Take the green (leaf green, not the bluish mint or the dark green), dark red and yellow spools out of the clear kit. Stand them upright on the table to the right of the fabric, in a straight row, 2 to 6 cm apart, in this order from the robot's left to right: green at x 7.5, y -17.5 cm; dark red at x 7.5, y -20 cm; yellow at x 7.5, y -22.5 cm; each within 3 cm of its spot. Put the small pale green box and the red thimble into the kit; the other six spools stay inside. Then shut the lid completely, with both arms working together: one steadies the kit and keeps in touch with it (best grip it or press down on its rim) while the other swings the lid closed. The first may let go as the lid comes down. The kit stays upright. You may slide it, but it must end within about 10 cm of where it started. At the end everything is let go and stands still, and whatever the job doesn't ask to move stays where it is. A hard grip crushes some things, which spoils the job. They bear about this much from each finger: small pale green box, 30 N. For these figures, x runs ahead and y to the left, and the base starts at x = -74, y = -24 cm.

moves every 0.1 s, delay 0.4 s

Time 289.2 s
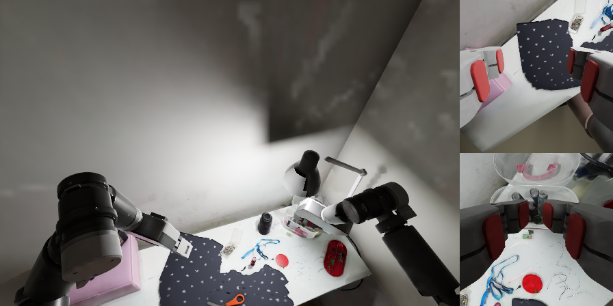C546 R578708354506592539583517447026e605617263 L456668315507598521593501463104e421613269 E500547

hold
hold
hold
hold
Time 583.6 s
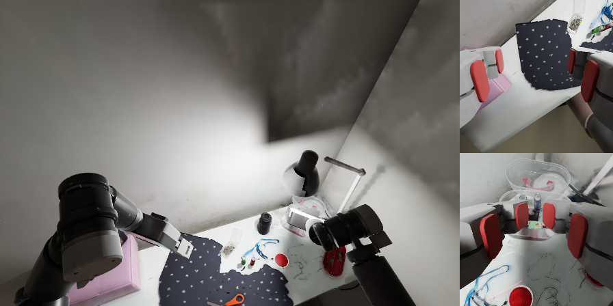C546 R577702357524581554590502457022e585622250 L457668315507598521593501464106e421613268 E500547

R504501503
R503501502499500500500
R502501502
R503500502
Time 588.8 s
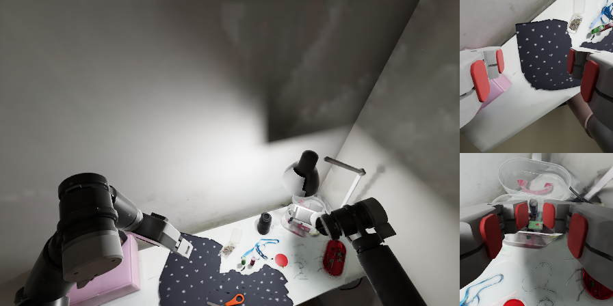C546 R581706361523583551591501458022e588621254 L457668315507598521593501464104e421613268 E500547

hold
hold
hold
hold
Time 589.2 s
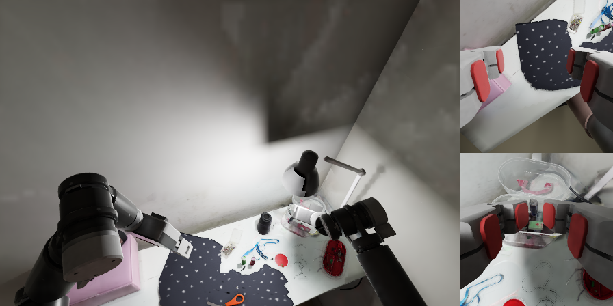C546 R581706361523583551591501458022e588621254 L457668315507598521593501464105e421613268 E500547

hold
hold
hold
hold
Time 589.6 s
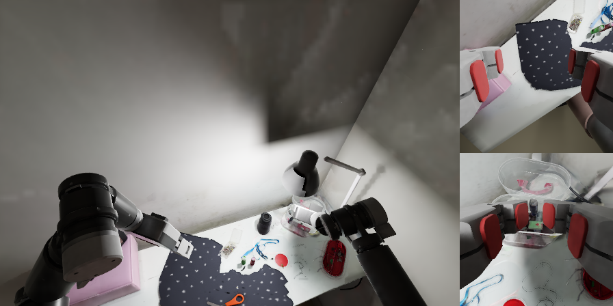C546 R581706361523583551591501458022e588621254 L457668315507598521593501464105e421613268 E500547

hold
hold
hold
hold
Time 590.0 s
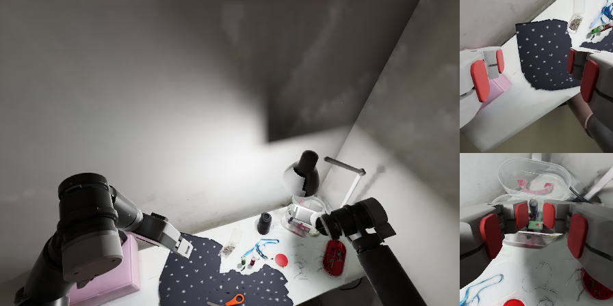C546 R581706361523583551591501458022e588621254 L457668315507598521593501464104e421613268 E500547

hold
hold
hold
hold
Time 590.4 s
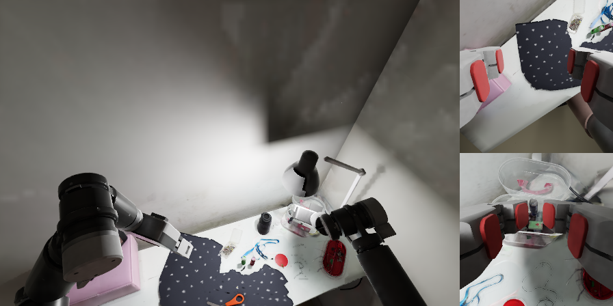C546 R581706361523583551591501458022e588621254 L457668315507598521593501464105e421613268 E500547

hold
hold
hold
R502502500500501500500
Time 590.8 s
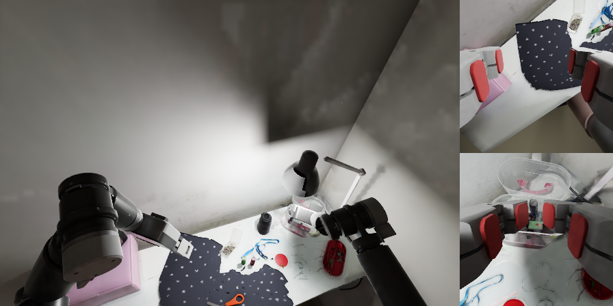C546 R581706361523583551591501458022e588621254 L457668315507598521593501464105e421613268 E500547

R503504500500502500500
R503504501500502500500
R502503501
R501503500
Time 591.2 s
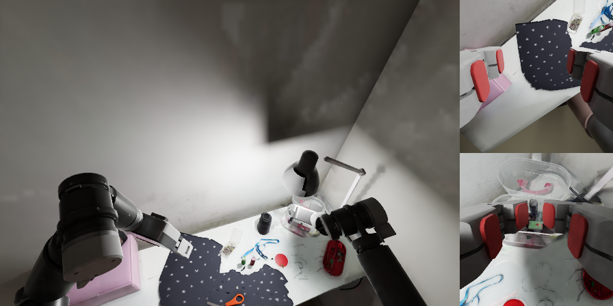C546 R581706361523583551590502457022e588621254 L457668315507598521593501464104e421613268 E500547

R501504500500501500500
R502504501
R501503501
R501502500
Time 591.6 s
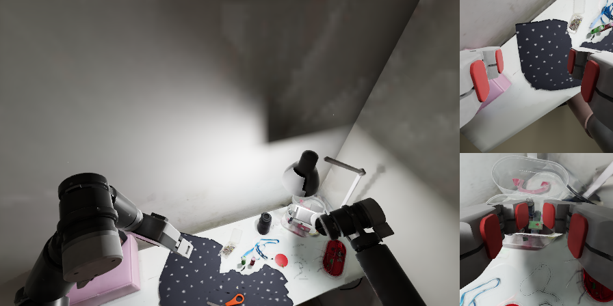C546 R583708361524583551590501456022e588621255 L457668315507598521593501464106e421613268 E500547

R501502500
R501503500
R500503500
R500502500
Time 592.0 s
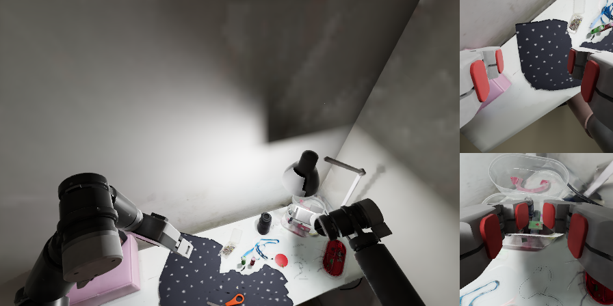C546 R584710361524583551589502455022e587621255 L457668315507598521593501464105e421613268 E500547

R500502501
hold
R500501500
R501502500
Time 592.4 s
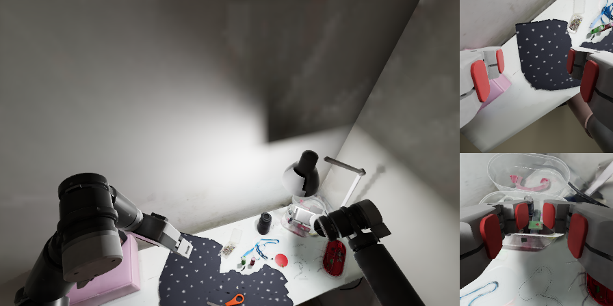C546 R584711361524583551589502455022e587621255 L457668315507598521593501464105e421613268 E500547

R501502500
R500502500
R500502501
hold
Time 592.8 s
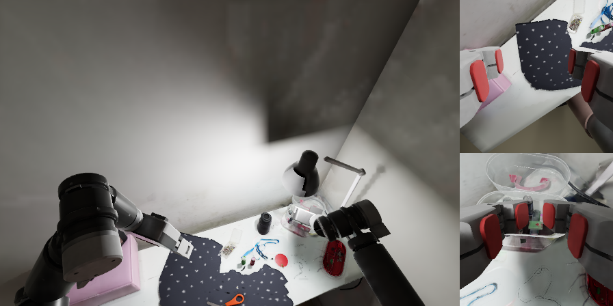C546 R584712362524583551589501455022e587621256 L457668315507598521593501464106e421613268 E500547

R500501500
hold
hold
hold
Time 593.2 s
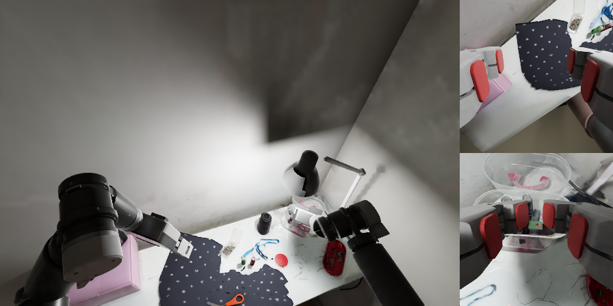C546 R584713362524583551589501455022e587621256 L457668315507598521593501464104e421613268 E500547

hold
hold
hold
hold
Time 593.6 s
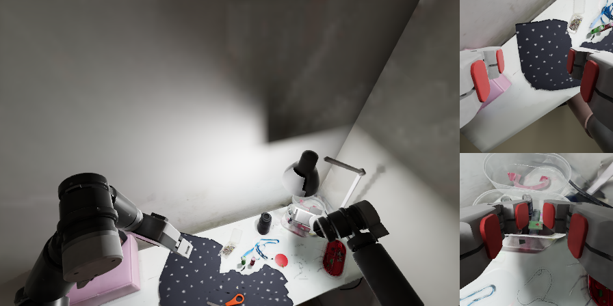C546 R584713362524583551589501455022e587621256 L457668315507598521593501464105e421613268 E500547

hold
hold
hold
hold
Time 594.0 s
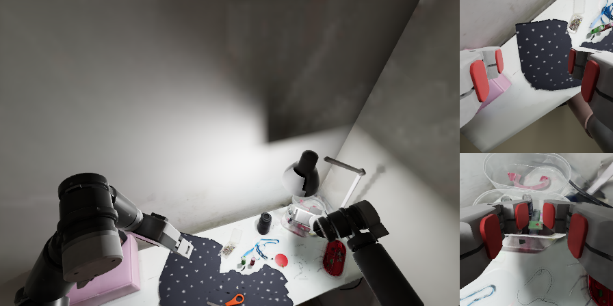C546 R584713362524583551589501455022e587621256 L457668315507598521593501464106e421613268 E500547

R500499500500501500508
R500499500500500500508
hold
hold
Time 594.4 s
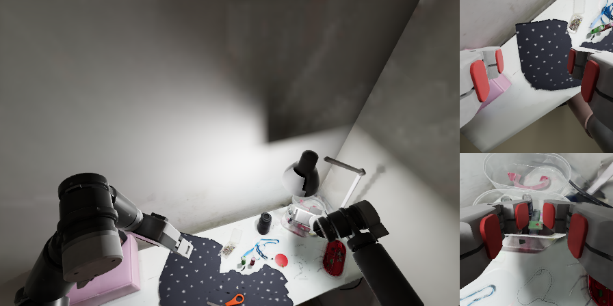C546 R584713362524583551589501455022e587621256 L457668315507598521593501464105e421613268 E500547

hold
hold
hold
hold
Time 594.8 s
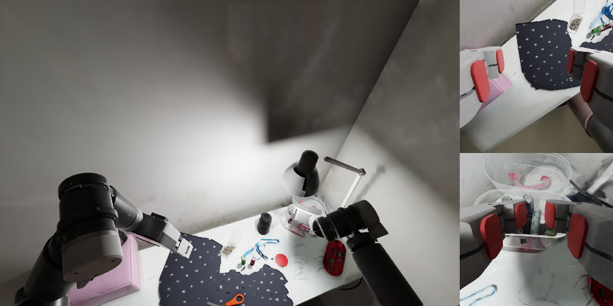C546 R584713362524583550589502454031e587621256 L457668315507598521593501464105e421613268 E500547

hold
hold
hold
hold
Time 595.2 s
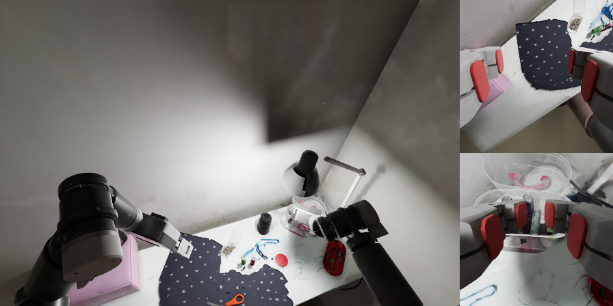C546 R584713362524583550589502454030e587621256 L457668315507598521593501464106e421613268 E500547

hold
hold
hold
hold
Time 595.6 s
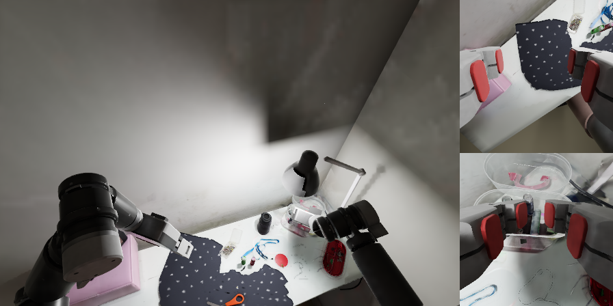C546 R584713362524583550589502454030e587621256 L457668315507598521593501464105e421613268 E500547

hold
hold
hold
hold
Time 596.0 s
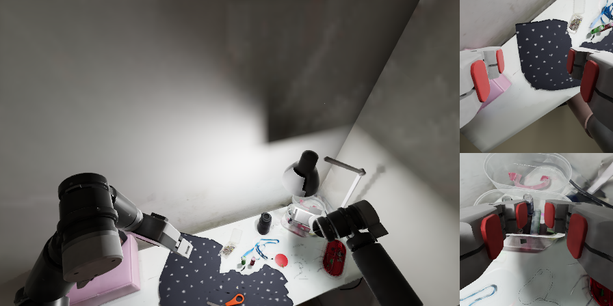C546 R584713362524583550589502454030e587621256 L457668315507598521593501464105e421613268 E500547

hold
hold
hold
hold
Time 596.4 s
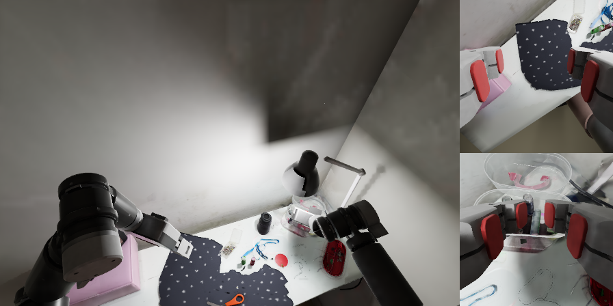C546 R584713362524583550589502454030e587621256 L457668315507598521593501464105e421613268 E500547

hold
hold
hold
hold
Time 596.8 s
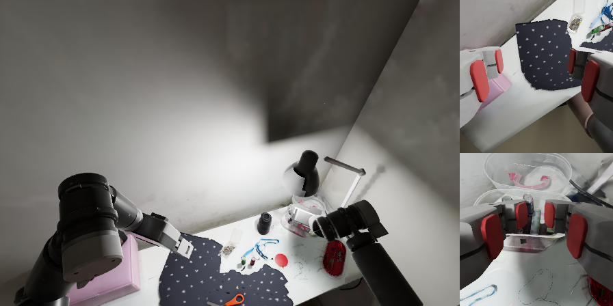C546 R584713362524583550589502454030e587621256 L457668315507598521593501464105e421613268 E500547

hold
hold
hold
hold
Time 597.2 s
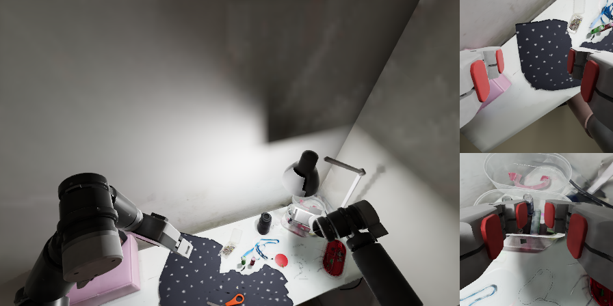C546 R584713362524583550589502454030e587621256 L457668315507598521593501464104e421613268 E500547

hold
hold
hold
hold
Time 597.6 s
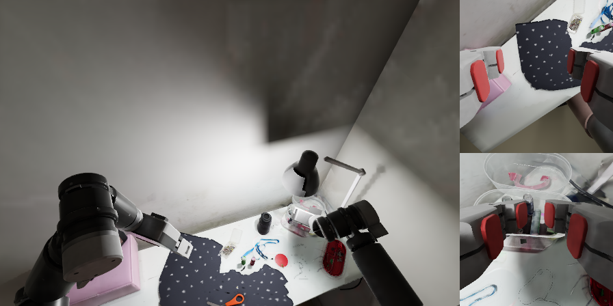C546 R584713362524583550589502454030e587621256 L457668315507598521593501464105e421613268 E500547

hold
hold
hold
hold
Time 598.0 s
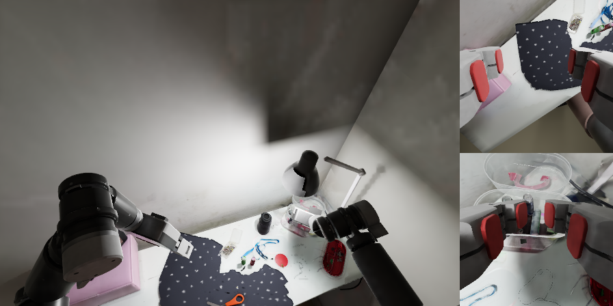C546 R584713362524583550589502454030e587621256 L457668315507598521593501464105e421613268 E500547

hold
hold
hold
hold
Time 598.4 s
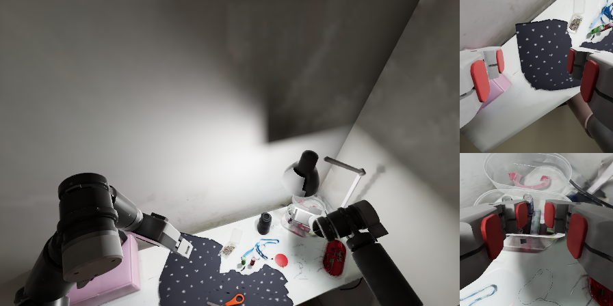C546 R584713362524583550589502454030e587621256 L457668315507598521593501464105e421613268 E500547

R500495499
R499490498
R499487498
R499486498
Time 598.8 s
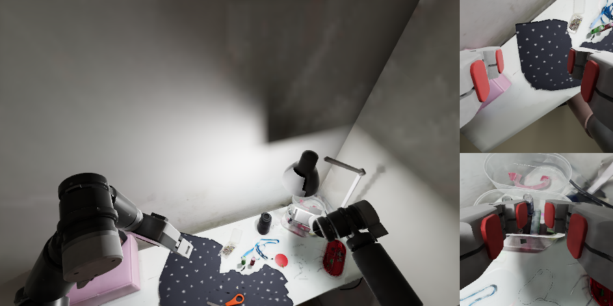C546 R584713362524583550589502454030e587621256 L457668315507598521593501464106e421613268 E500547

R499488498
R499488498
R500487497
R500487497
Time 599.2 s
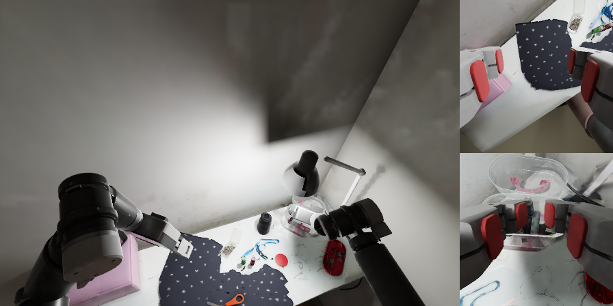C546 R584709361524583550589502454030e587621255 L457668315507598521593501464105e421613268 E500547

R500489498
R500490498
R500490497
R500494499
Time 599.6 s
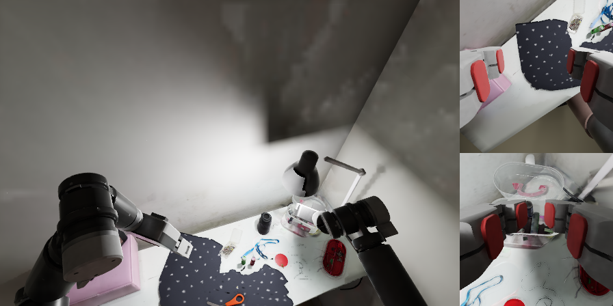C546 R584703360524583550589502454030e588621254 L457668315507598521593501464105e421613268 E500547

hold
hold
hold
hold
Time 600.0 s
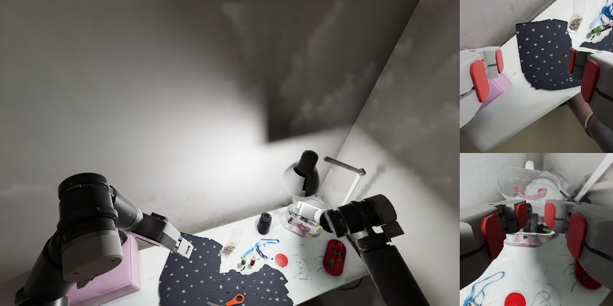C546 R584699359524583551589502454030e588622254 L457668315507598521593501464106e421613268 E500547

hold
hold
hold
hold
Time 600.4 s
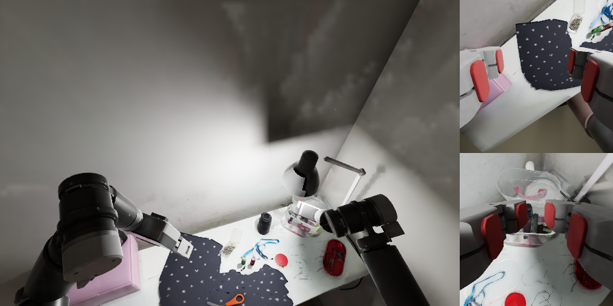C546 R584699359524583551589502454030e588622254 L457668315507598521593501464105e421613268 E500547

hold
hold
hold
hold
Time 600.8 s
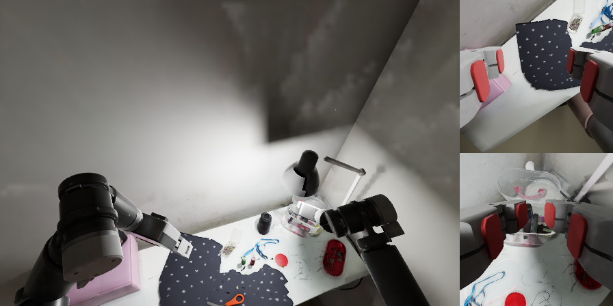C546 R584699359524583551589502454030e588622254 L457668315507598521593501464105e421613268 E500547

hold
hold
hold
hold
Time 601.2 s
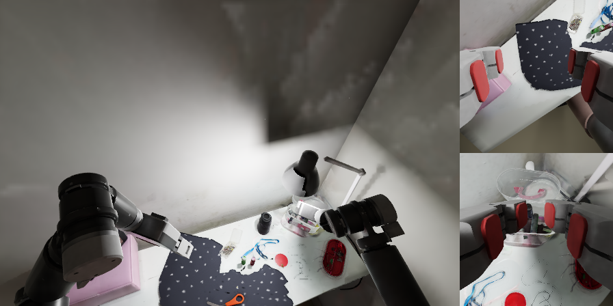C546 R584699359524583551589502454030e588622254 L457668315507598521593501464106e421613268 E500547

hold
hold
hold
hold
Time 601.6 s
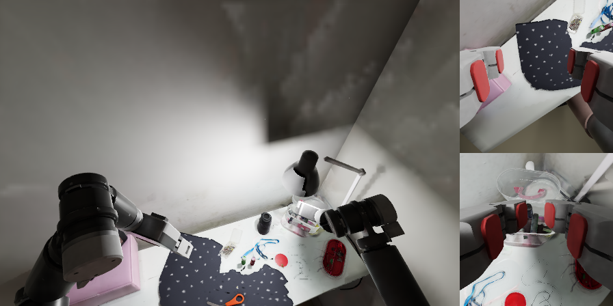C546 R584699359524583551589502454030e588622254 L457668315507598521593501464104e421613268 E500547

hold
hold
hold
hold
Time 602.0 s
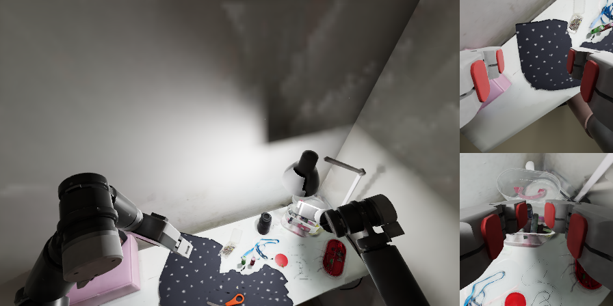C546 R584699359524583551589502454030e588622254 L457668315507598521593501464105e421613268 E500547

hold
hold
hold
hold
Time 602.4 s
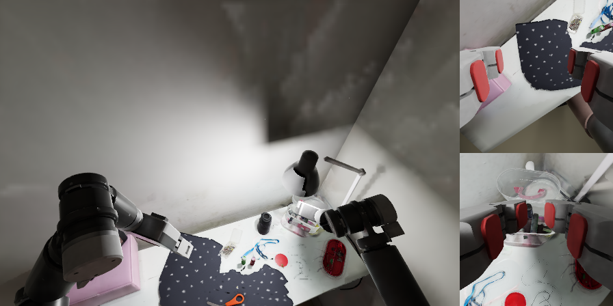C546 R584699359524583551589502454030e588622254 L457668315507598521593501464106e421613268 E500547

hold
hold
hold
hold
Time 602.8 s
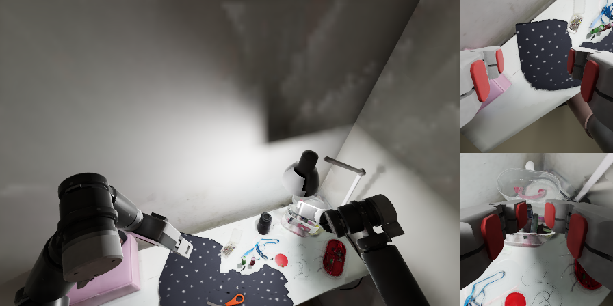C546 R584699359524583551589502454030e588622254 L457668315507598521593501464104e421613268 E500547

hold
hold
hold
hold
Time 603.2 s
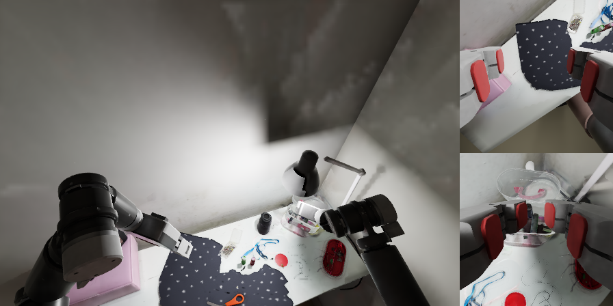C546 R584699359524583551589502454030e588622254 L457668315507598521593501464105e421613268 E500547

hold
hold
hold
hold
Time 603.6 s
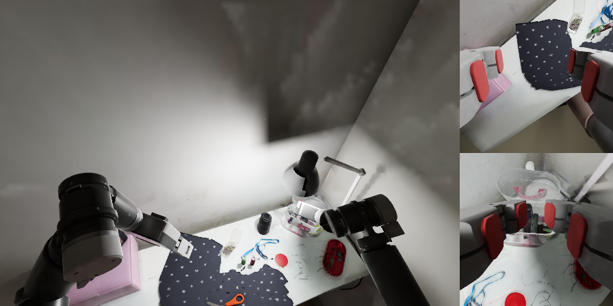C546 R584699359524583551589502454030e588622254 L457668315507598521593501464105e421613268 E500547

hold
hold
hold
hold
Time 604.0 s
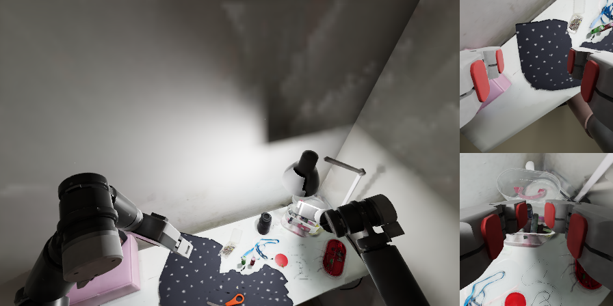C546 R584699359524583551589502454030e588622254 L457668315507598521593501464104e421613268 E500547

hold
hold
hold
hold
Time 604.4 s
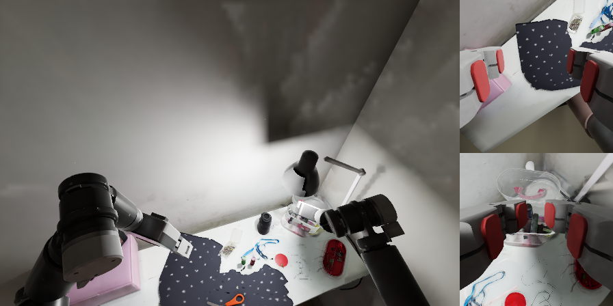C546 R584699359524583551589502454030e588622254 L457668315507598521593501464105e421613268 E500547

hold
hold
hold
hold
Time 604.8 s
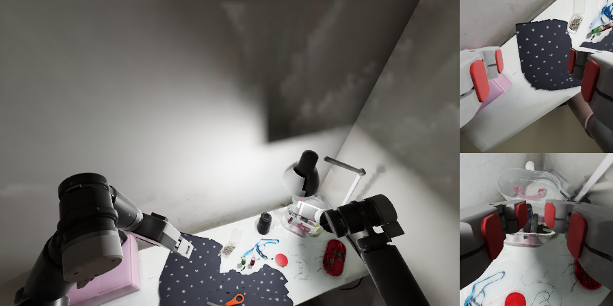C546 R584699359524583551589502454030e588622254 L457668315507598521593501464105e421613268 E500547

hold
hold
hold
hold
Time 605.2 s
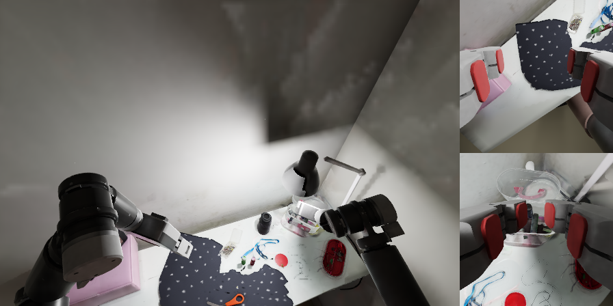C546 R584699359524583551589502454030e588622254 L457668315507598521593501464104e421613268 E500547

hold
hold
hold
hold
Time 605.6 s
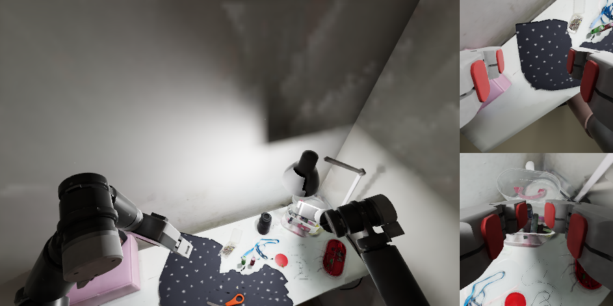C546 R584699359524583551589502454030e588622254 L457668315507598521593501464105e421613268 E500547

hold
hold
hold
hold
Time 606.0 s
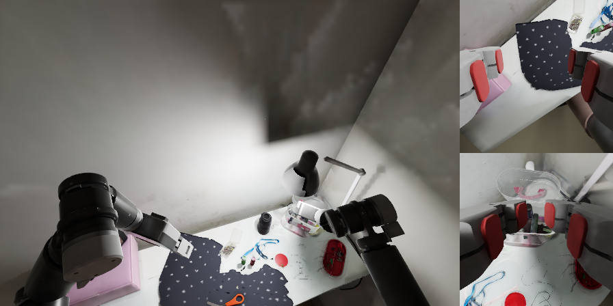C546 R584699359524583551589502454030e588622254 L457668315507598521593501464106e421613268 E500547

hold
hold
hold
hold
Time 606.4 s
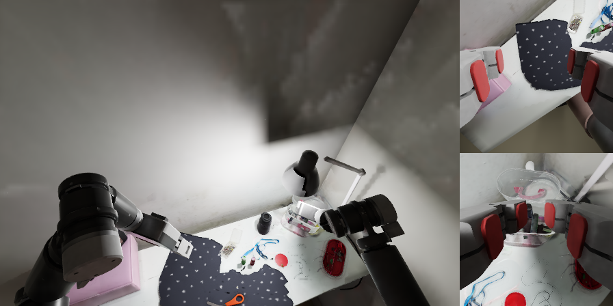C546 R584699359524583551589502454030e588622254 L457668315507598521593501464104e421613268 E500547

hold
hold
hold
hold
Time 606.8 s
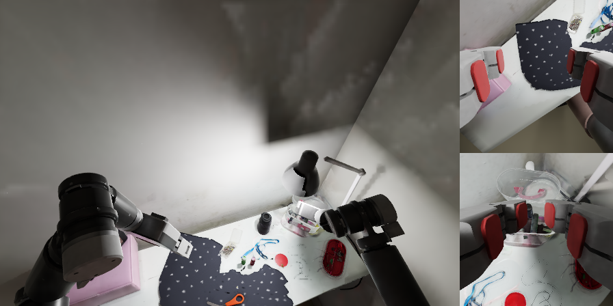C546 R584699359524583551589502454030e588622254 L457668315507598521593501464105e421613268 E500547

hold
hold
hold
hold
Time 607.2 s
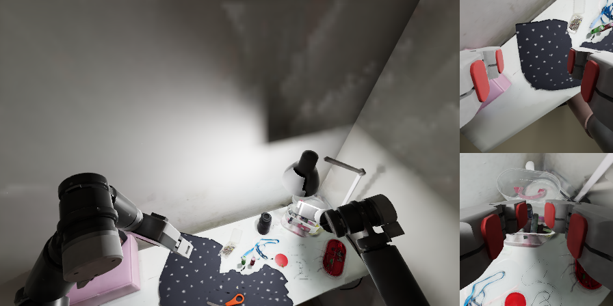C546 R584699359524583551589502454030e588622254 L457668315507598521593501464105e421613268 E500547

hold
hold
hold
hold
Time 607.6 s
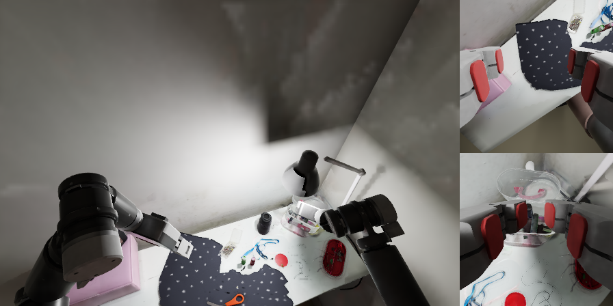C546 R584699359524583551589502454030e588622254 L457668315507598521593501464105e421613268 E500547

hold
hold
hold
hold
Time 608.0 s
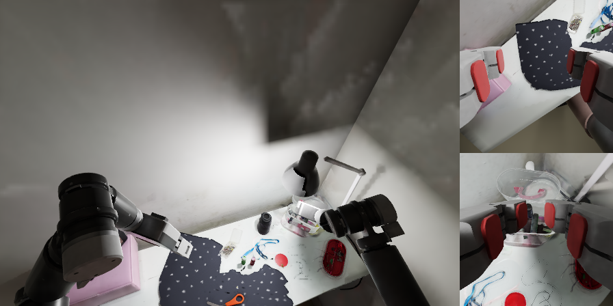C546 R584699359524583551589502454030e588622254 L457668315507598521593501464105e421613268 E500547

hold
hold
hold
hold
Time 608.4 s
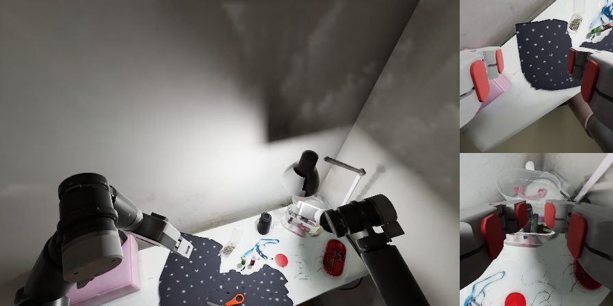C546 R584699359524583551589502454030e588622254 L457668315507598521593501464106e421613268 E500547

hold
hold
hold
hold
